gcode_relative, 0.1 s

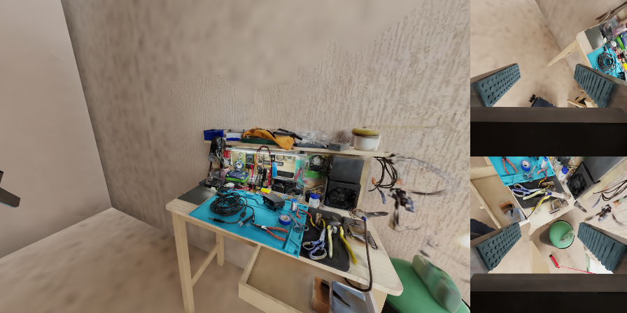R 349 -493 307, 57 1 -82, 48 -81 33, 84. L 351 499 302, 55 1 -83, 50 -81 32, 83. Base. Head 0 15. Camera 91 0 491, 97 1 -26, 0 -100 -1

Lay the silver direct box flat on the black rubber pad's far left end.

M100 (base) 4.8 -0.3 0.5
